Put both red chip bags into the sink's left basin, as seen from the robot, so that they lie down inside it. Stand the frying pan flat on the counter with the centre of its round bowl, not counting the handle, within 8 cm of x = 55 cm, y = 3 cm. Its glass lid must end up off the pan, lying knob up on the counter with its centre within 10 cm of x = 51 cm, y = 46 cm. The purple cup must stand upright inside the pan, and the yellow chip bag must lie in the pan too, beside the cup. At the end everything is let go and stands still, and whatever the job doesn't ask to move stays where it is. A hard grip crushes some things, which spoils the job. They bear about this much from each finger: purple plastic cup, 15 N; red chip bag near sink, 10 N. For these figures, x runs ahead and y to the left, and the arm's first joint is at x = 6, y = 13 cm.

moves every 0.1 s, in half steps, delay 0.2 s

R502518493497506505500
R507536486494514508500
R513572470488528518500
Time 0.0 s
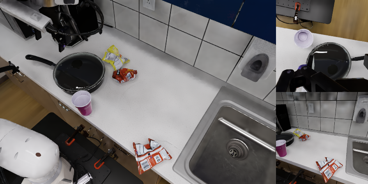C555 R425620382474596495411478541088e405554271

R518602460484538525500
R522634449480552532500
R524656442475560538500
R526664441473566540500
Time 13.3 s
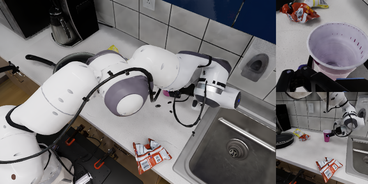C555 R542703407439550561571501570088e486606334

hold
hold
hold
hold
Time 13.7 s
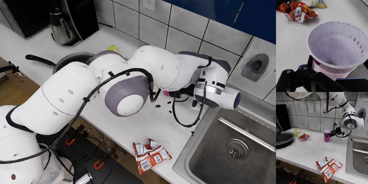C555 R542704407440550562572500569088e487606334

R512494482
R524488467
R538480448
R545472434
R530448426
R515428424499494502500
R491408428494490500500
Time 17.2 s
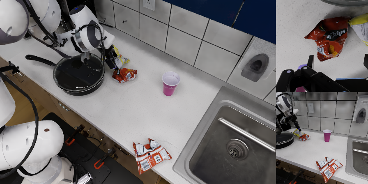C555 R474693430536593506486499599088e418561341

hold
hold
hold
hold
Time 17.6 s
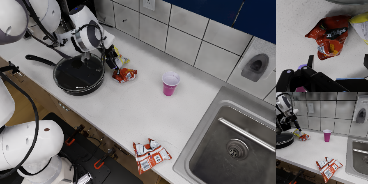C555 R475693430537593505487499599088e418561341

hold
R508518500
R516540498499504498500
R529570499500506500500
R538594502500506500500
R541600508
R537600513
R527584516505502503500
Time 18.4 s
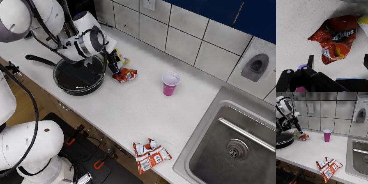C555 R478701428539592503489502599088e418565346

R519568518505502505500
R510544516505502505500
R502524516506502507500
R497512513506502507460
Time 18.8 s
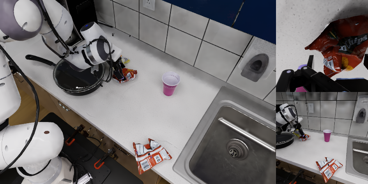C555 R483712428540592502489503599088e418572355

R495506512506502507460
R494506510506502507460
R494506508506502507460
R495506505503500505460
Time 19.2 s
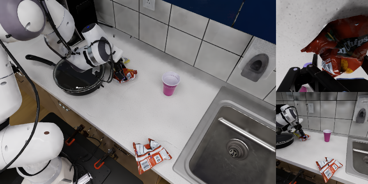C555 R484714429540592502490502599070e419574357

R499504502501498504460
R498502501501498502460
R498502499499498502461
R497502497499498502461
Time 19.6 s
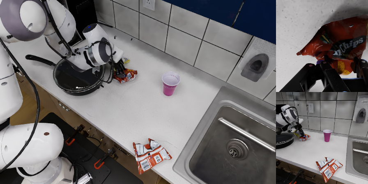C555 R484714430538592504491500600040e420574357

R497502497498498501461
R497502497
R497502497
R497502497
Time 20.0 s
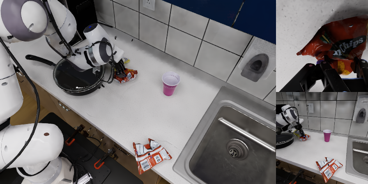C555 R484714430537593504490500599040e420574356

R497502497
R497502497
R497502497
R497502497
R497478497
R497454497
R500416485
R502380475500502500490
R511366431500504500490
R518370388500506500490
R530400341498508501490
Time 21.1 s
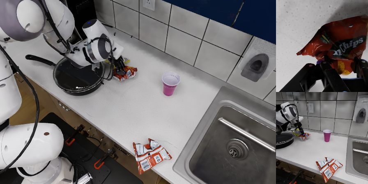C555 R484707430537593504490500600040e420570352

R538430310499512502490
R560456306501514504490
R579470315503516503490
R600476339507514502490
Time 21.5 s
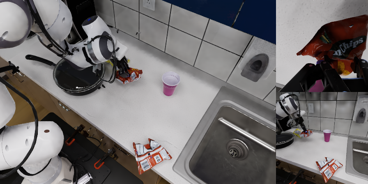C555 R492695410539592501493502600040e423559336

R618480359509514502490
R630484368509514502490
R640486374506512500490
R645486375506510500490
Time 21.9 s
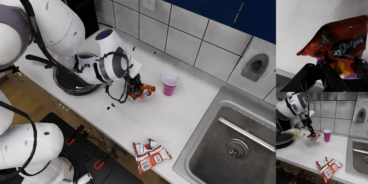C555 R508693385538593497501503600040e430554324

R647488376506512498490
R652496379503512497490
R655502382501512498490
R663512390501510496490
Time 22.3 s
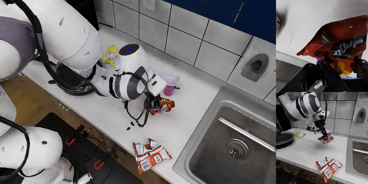C555 R528692364536593496508501600040e437554321

R670520393500510494490
R677532397498510494490
R680544398498510494490
R682556406498508494490
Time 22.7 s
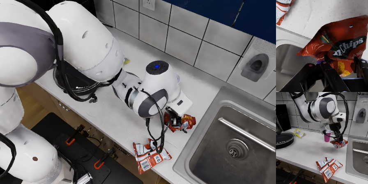C555 R549694345535594495515500599040e447558322

R685566411499508496490
R687576417499508496490
R688584421499508496490
R687590423499508496490
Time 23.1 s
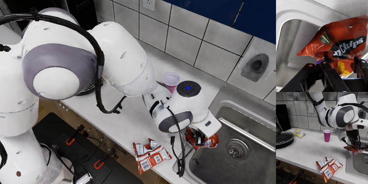C555 R572701329535593493519500598040e465568321

R685594424499508498490
R687594423499506498490
R689592423499506498490
R681588427499506498490
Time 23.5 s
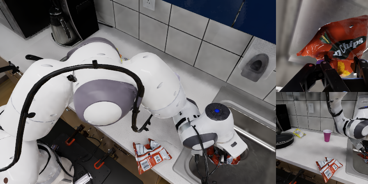C555 R595714316536593492523500597040e482585317

R672584431499506498490
R637584453
R605586474
R569584494
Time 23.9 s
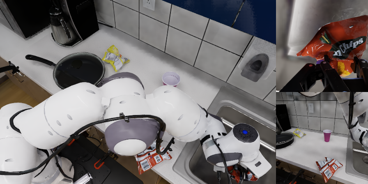C555 R617727304535593490527500596040e495607310

R547580504
R533566508
R528550505
R525526502
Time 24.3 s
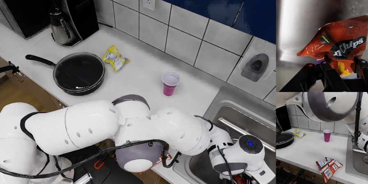C555 R624741301535593490528500596040e499626307

R523506500
R519494501
R513494501
R511494501498502501540
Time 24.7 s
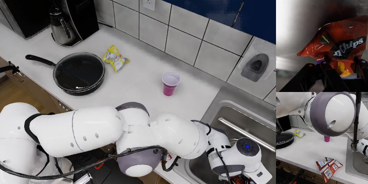C555 R626746301536593490527499596040e499634306

R508494500498502501540
R508494500498502501540
R505496497498502501540
R503498495498502501531
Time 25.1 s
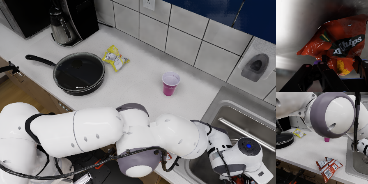C555 R627746302536593491527499596052e499635306

R501500496498502501523
R499502498498500501514
R498502501500500500505
hold
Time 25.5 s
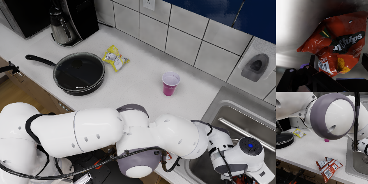C555 R628746301536593490528500596085e499636306

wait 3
R491478505
R483456505
R461426508
R439400512499498502500
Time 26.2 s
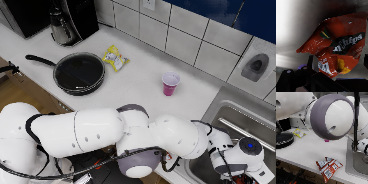C555 R628745302536593490527500596088e499635306

R405386515500492506500
R377382518499488511500
R332392522500480515500
R298404525499472519500
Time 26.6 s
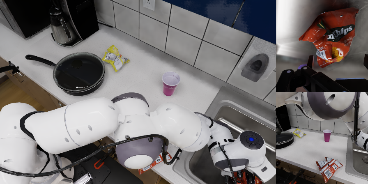C555 R625734303537593490527500596088e498621309

R263422528500466525500
R235444529499464529500
R221456531498462532500
R223454532497458528500
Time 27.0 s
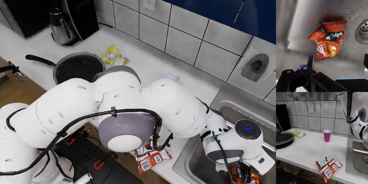C555 R609718306533594493518501598088e490596310

R241438536498456523500
R259420537501456518500
R270412536500456516500
R275410535500456516500
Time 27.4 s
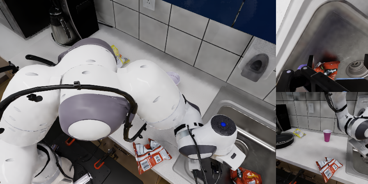C555 R575714310518598496503503600088e477575309

R275412533498456517500
R278412530498456517500
R292418528498458515500
R308422524497460513500
